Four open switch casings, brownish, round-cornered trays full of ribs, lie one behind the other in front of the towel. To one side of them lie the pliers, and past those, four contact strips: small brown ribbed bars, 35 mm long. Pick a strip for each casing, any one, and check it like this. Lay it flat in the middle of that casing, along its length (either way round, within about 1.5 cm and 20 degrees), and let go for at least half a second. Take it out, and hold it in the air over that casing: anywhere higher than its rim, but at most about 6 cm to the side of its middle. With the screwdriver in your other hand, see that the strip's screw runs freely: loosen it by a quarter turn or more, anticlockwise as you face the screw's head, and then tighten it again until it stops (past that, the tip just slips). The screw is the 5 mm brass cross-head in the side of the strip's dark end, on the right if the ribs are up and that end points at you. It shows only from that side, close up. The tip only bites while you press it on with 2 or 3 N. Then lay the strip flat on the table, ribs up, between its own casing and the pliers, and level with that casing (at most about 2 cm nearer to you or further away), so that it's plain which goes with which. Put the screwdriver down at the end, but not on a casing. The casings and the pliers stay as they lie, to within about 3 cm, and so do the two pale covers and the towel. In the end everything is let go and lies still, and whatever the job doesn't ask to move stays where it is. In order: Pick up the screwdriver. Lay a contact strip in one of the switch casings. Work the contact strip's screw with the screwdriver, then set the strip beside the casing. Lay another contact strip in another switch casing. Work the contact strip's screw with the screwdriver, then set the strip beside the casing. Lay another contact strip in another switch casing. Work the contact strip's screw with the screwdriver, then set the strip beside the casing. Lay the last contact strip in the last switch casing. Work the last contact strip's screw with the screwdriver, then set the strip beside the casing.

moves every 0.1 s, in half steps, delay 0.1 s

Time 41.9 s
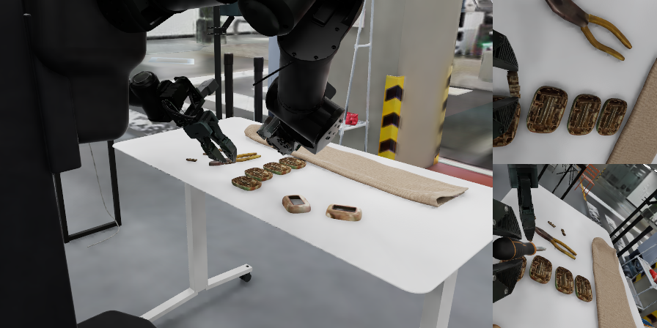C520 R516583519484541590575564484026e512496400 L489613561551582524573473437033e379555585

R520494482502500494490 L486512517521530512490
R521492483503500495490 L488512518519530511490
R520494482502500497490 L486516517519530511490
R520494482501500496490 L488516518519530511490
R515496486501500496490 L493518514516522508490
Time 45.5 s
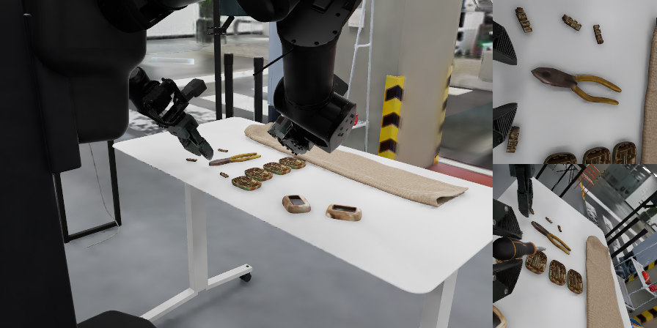C520 R522581514486540591579560486026e511493399 L467616580538582542575499434047e368547592

L452506535500480500500
L463504526500484500500
L466502525500484500500
L470502523500486500500
L475504519500490500500
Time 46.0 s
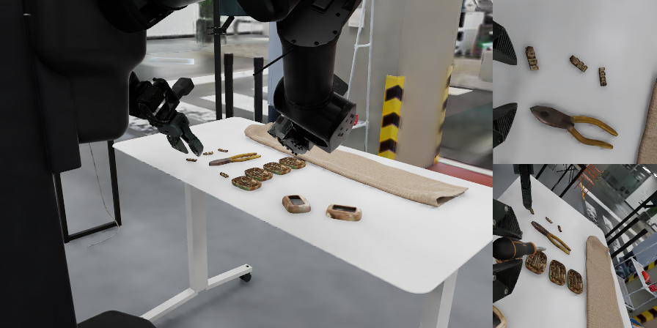C520 R522581514486540591579560486026e511493399 L459616587531582547584499446047e362545591

L480502515500492500500
L486502510
L488502507500496500500
L487502508500494500500e490504490
L486500510500494500500e490504490
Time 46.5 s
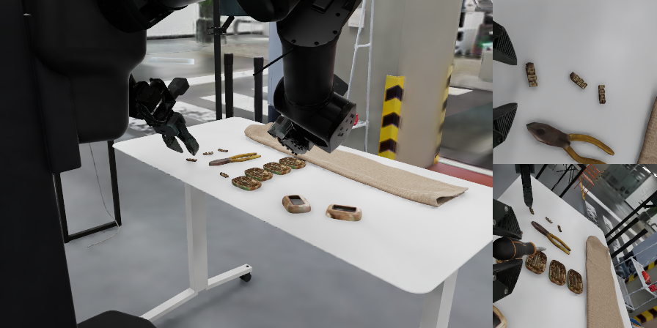C520 R522581514486540591579560486026e511493399 L456616590529582549586499450047e359544590

L487502508500494500500
L487502508500494500500
L489502505
L493500503
hold
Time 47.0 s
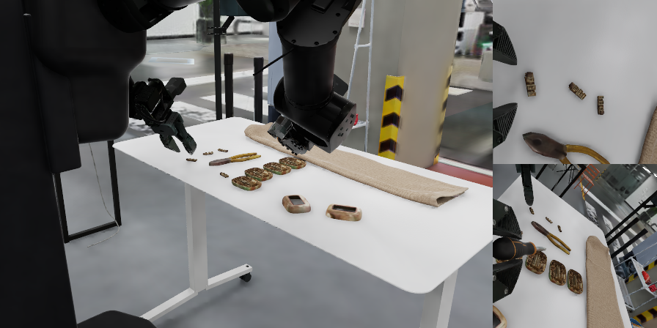C520 R522581514486540591579560486026e511493399 L454617591528582550588499453047e358545589

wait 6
L508512510
L512522518502502501500
L515522517
L515516513
L512510508
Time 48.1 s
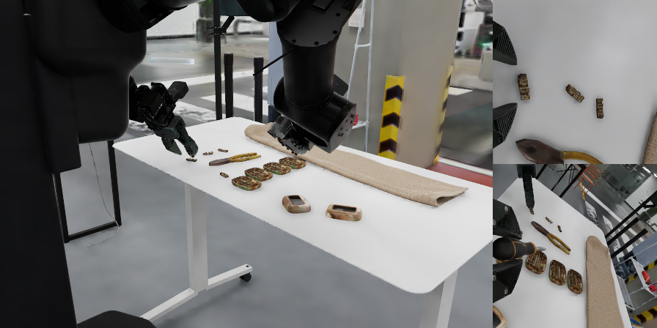C520 R522581514486540591579560486026e511493399 L455621595527582551588500452047e359545589

L508508506
L508510506
L508512506
L508512506
L508512506
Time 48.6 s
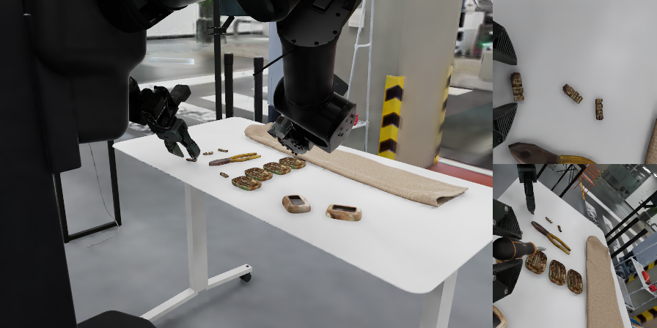C520 R522581514486540591579560486026e511493399 L456623597527582551588500452047e360546589

L508508503
L506502499500502500474
L504502498500502500474
L502504497500500500480
L499504494499500502490
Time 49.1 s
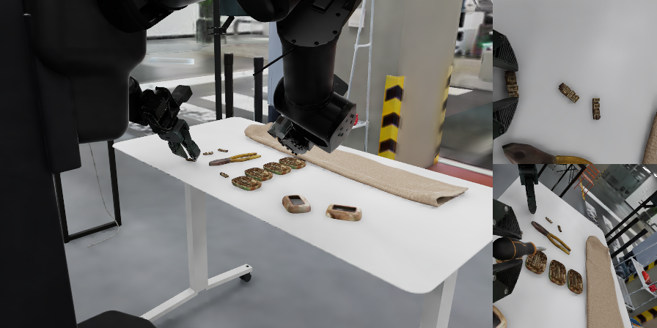C520 R522581514486540591579560486026e511493399 L457623598528581551588500452033e360546589

L499502494499502502490
L499502494497502501490
L499504497
hold
hold
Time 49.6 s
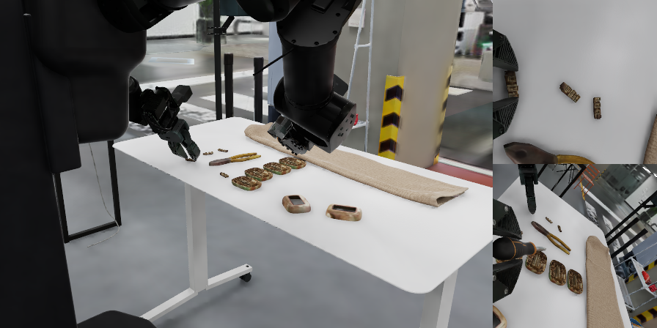C520 R522581514486540591579560486026e511493399 L457623597528582550588500452033e360545590

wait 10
L499490497
L499476497
L512458493501506498490
L524446490501512498490
L543462476501514498490
L559480467501516498490
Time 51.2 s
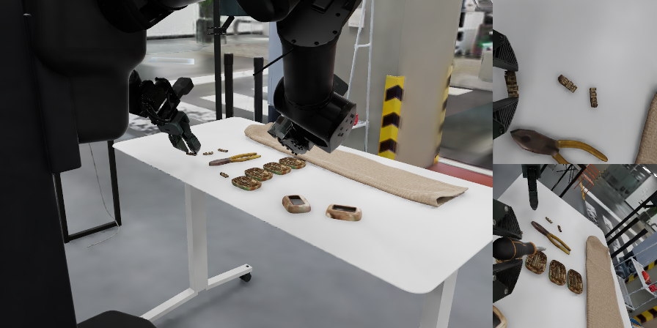C520 R522581514486540591579560486026e511493399 L462615593531582547583500444033e363546591

L556490463501514498490
L555494465501512498490
L559496460500514500490
L560496458500514500490
L561494459501514498490e548530479
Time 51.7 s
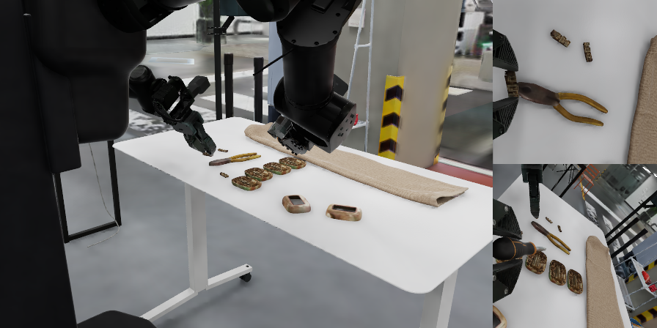C520 R522581514486540591579560486026e511493399 L476615583537582543575501434033e374551589

L562496458501514498490e549528478
L560494461499512497490
L559494463501514498490
L561496459500514500490
L561496457500514500490
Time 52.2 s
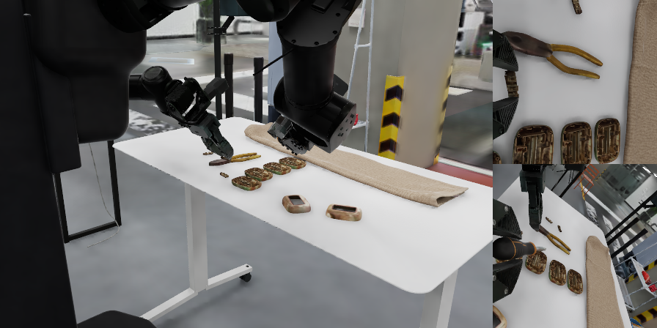C520 R522581514486540591579560486026e511493399 L491614572542582538567501425033e387556585

L557494462501514498490
L549496468501512498490
L540496474500508500490e534508482
L535496478500508500490e526508484
L528494483
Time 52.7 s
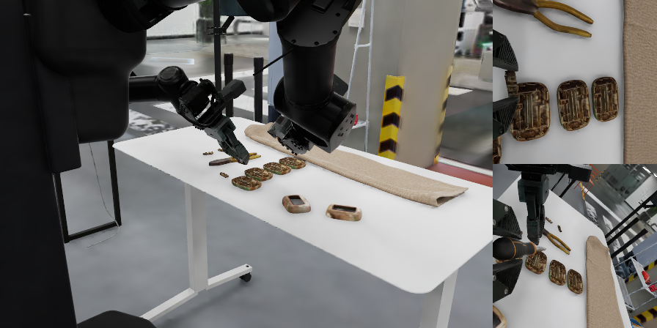C520 R522581514486540591579560486026e511493399 L500614565545582534560501420033e396557582

L517496492499502497490
L517496492499504497490
L514498493
L516496491501504498490
L517496490
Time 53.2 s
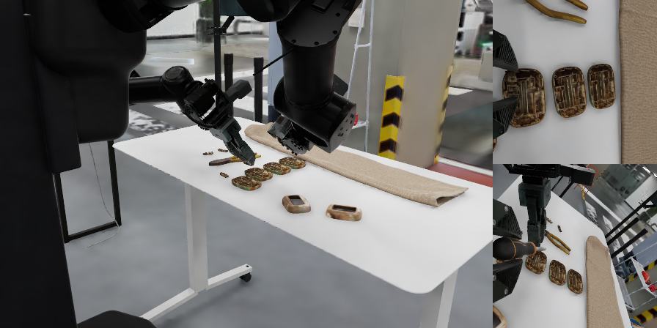C520 R522581514486540591579560486026e511493399 L504614563547582533558500418033e399558581

L517496490
L515496488500504500490
L509496494
L506496499
L504498498
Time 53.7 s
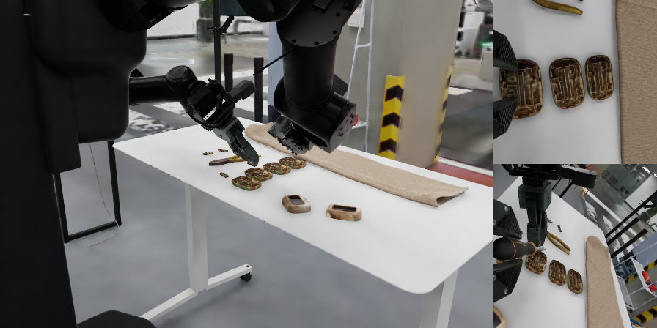C520 R522581514486540591579560486026e511493399 L506614562547582532556500417033e401557580

L504498498
L504496498
L503498499
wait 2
L509506501
L518514505500502500490
L517518507501504498490
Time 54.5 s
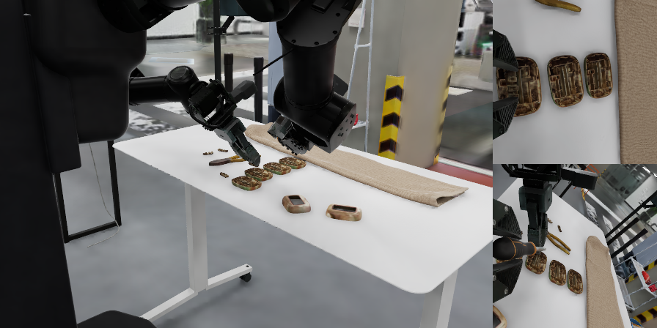C520 R522581514486540591579560486026e511493399 L508615562548582531555500417033e402557580

L513516509
L508516506502502501490
L509512504
L505512503500502500490
L502514501
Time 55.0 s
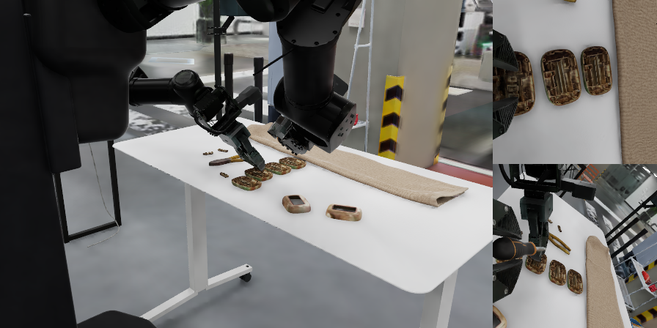C520 R522581514486540591579560486026e511493399 L511619562549582531553500415033e404557580

L498516503
L498512503
L497506501500500500517
L497504501500500500517
L497504501499500502513
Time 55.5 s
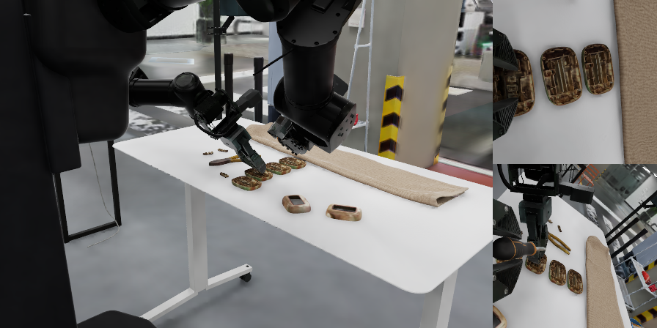C520 R522581514486540591579560486026e511493399 L511620563549581531553500415043e404557580

L497504501499500502505
hold
hold
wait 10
L500500500500500500474
L500500500500500500474
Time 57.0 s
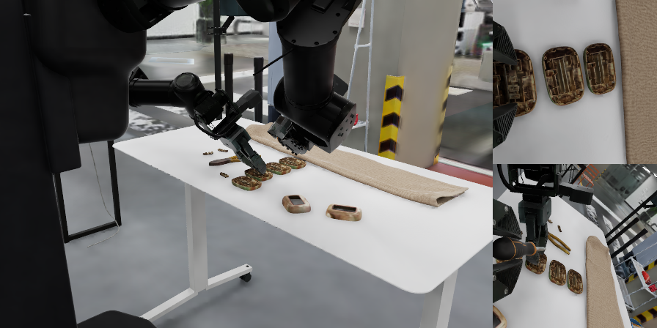C520 R522581514486540591579560486026e511493399 L511621563549582530553500415037e404557580

L500500500500500500480
L500500500500500500490
L500500500500500500490
L500500500500500500490
R499502504 L500488500499498497490
R497504508 L499476502499496497490
R493506514 L499470502492486494490
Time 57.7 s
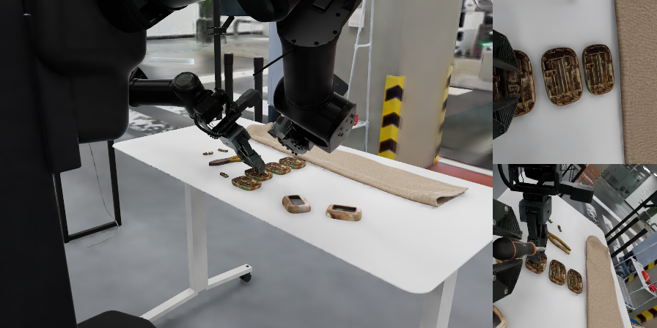C520 R522582515486540591579560485026e511494399 L511618563549582531555498417033e403558579

R488506521 L501468503485478490490
R486506524 L499476504485474487490
R486504524 L498484506483472486490
R486504524 L497488505482470488490
R486504524 L498488506482470488490
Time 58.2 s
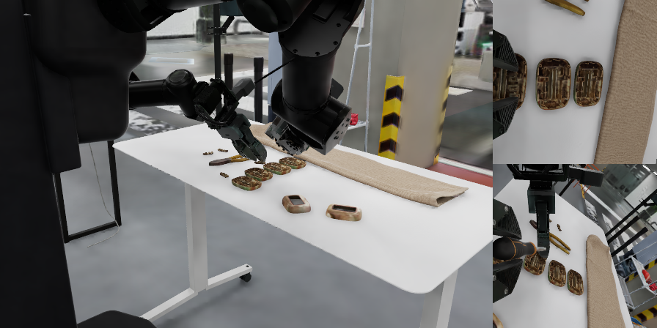C520 R520583519487540591578560485026e512497400 L511613565550581531571482432033e399561576

R483504525 L501486503483472486490
R485506526 L499486502483472486490
R485506526 L499486502483472486490
R486504524 L499486502482470488490
R487504523 L499486502480470487490
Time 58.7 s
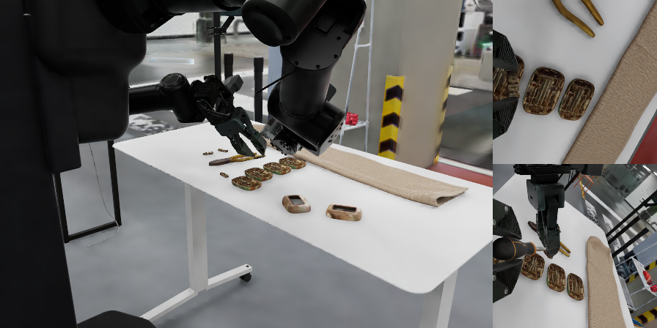C520 R517585525487540591578560485026e514501402 L510609567552579533583462461033e394565568

R486504524 L502484501481472485490
R486506524501498498490 L501486503483472486490
R486506524 L502484501483470486490
R486504524 L499484502480470487490
R486504524 L499486502480472487490
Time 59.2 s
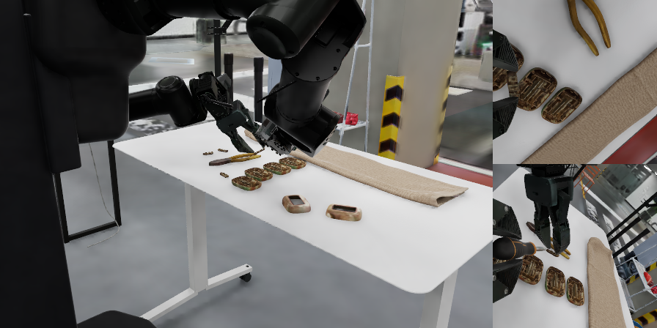C520 R515587529486540591579560485026e515505404 L511606569553578534584448488033e393568560

R488506525 L499486504483472486490
R486506524 L501486503483470486490
R489506524498500499490 L501486503481470485490e509504477
R489506524 L501486503480472487490e511502483
R485502529 L502486501482474488490
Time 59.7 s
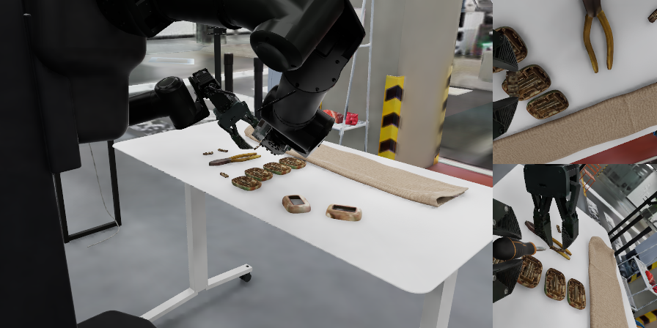C520 R513589534487541590579559484026e516510407 L510602571553577536576438519033e394570552

R484506530 L502484501483472486490
R489510534 L500492500488480492490
R492510533 L501496498493490496490e510496517
R494508530 L500496500495494497490e509494533
R495506525 L503494499499498497490
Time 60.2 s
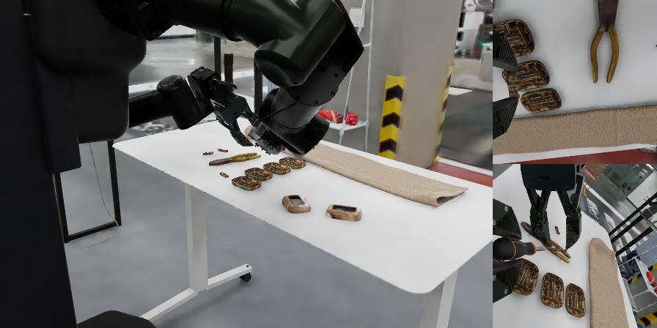C520 R510591541487541590579559485026e518515410 L510600572553576537567436536033e396570550

R495506521 L502496497499498497490
R495504518
R496504517 Le509494526
R496504517 L501498496e510492531
R496504517 L503496499
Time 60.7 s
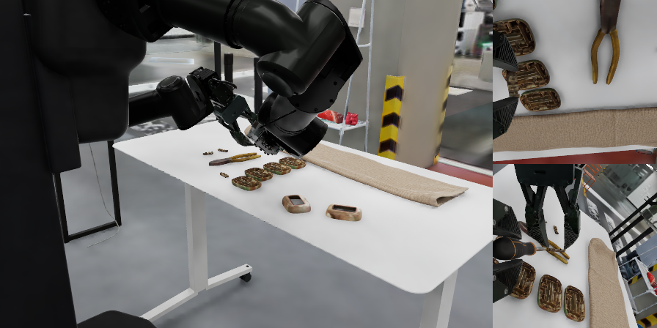C520 R510593545487541590579559485026e519519413 L510600572554576537566435537033e397570553

R495504514
R499502509
R499500504 Le508496517
R498498503 Le506496516
R498498503
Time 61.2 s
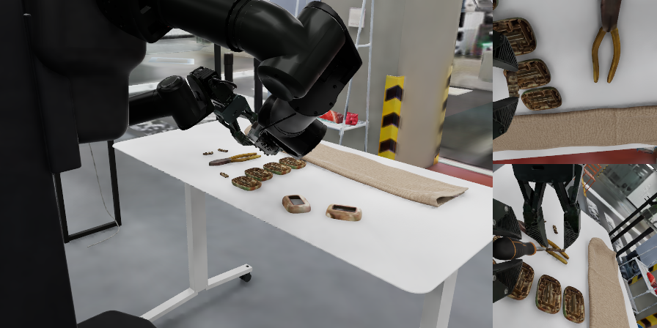C520 R510593546487541590579559485026e519520414 L511600572554576537566435537033e397569555

R498498503
R498498503
hold
hold
hold
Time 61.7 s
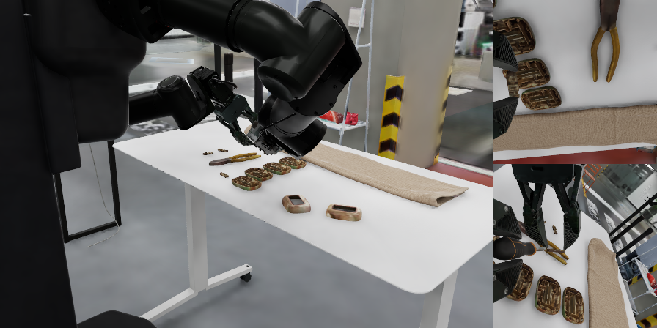C520 R509593546487541590579559485026e519520414 L510600572554576537566435537033e398569556

hold
R497504501
R497510501
R498512506
R499512509
R495510511
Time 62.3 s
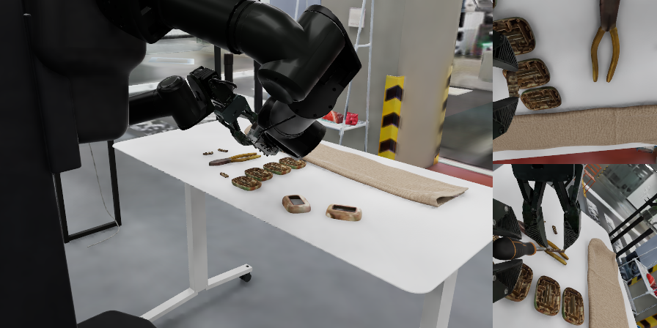C520 R509594548487541590579559485026e519522415 L510600572554576537566435537033e398569556

R497508508
R499504502
hold
R501504498
R501504498
R501504498
hold
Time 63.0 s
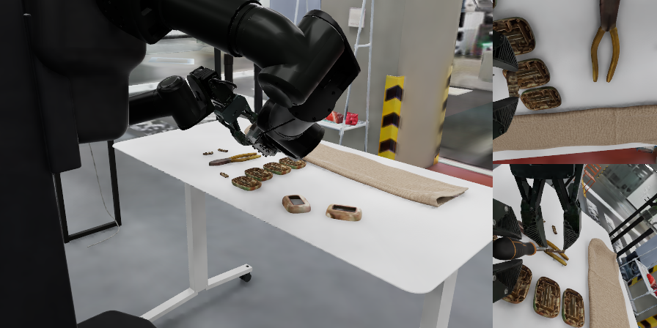C520 R509595549487541590579559485026e519523417 L510600572554576537566435537033e398569556

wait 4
R500502500
R501504503
R500504507
R498502506
hold
hold
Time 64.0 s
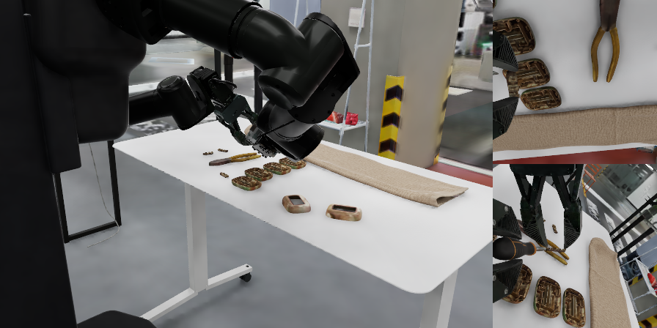C520 R509596550487541590579559485026e519524417 L510600572554576537566435537033e398569556

hold
R500502500
R501504503
R499504504
R498504506
R499504509
R499504509
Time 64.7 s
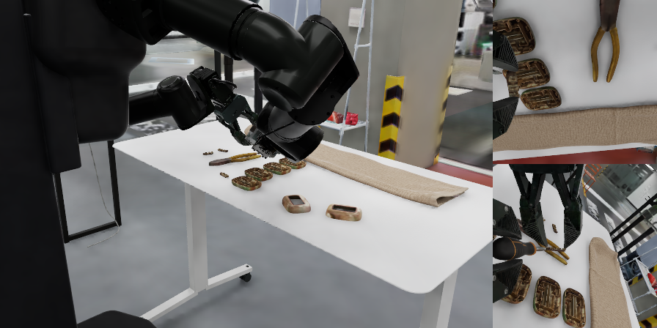C520 R508597551487541590579559485026e519525418 L510600572554576537566435537033e397569556

R499502509
R497500508
R501500506503494485490
R502500504503488471490 L502498497
R502500501504486466490 L502498497
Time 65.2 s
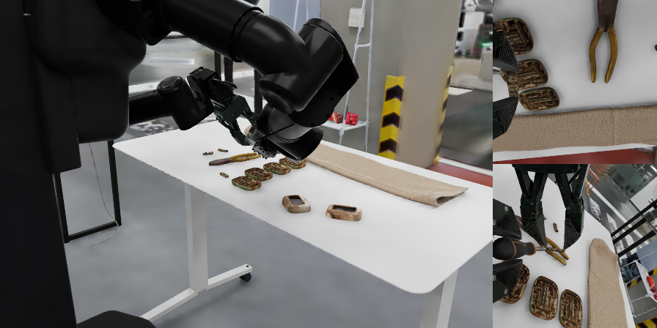C520 R509597552487542590586550489026e520526419 L510600572553576537566435537033e397569556

R503500502506486466490 L502498497
R502500501506484466490 L502498497
R502500501504484466490 L502498497
R501500503504486466490 L502498497
R501498503505486467490 L502498497
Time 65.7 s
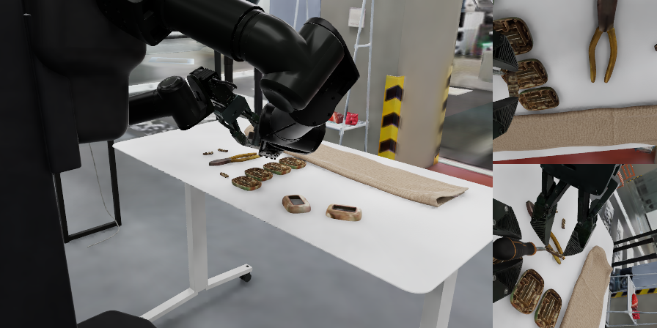C520 R510598552488542590598517505026e520525420 L510600573553576538566435537033e397569556

R500500500505484467490 L501500496
R500500500505484467490 L501498496
R499498502504486466490 L501498496
R499498502504486466490 L502500497
R499498502504484466490 L502500497
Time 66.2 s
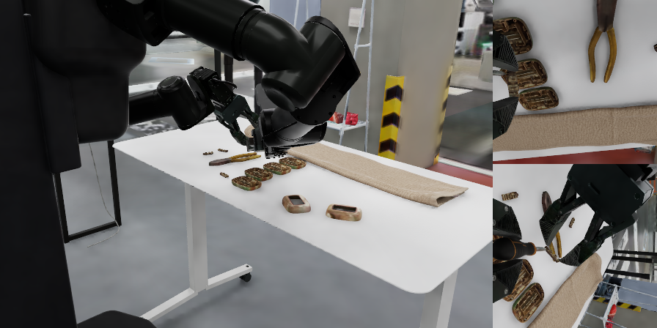C520 R511597553490542590597484518026e520525420 L510600573553576538566435537033e397569556

R500500500505484467490 L502500494
R498500499505484467490 L502500494
R497500501504484466490 L501500496
R497498501504484466490 L502500497
R497498501504484466490 L502500497
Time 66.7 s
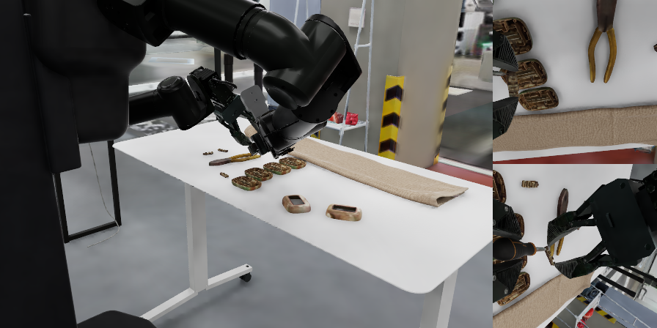C520 R512597553490541591585456529026e521524421 L510600573553576538566435537033e397569556

R496498499505484467490 L502498494
R496498499505484467490 L502498497
R496498499504484466490 L502498497
R496498499504484466490 L502498497
R494498501504484469490 L502498497
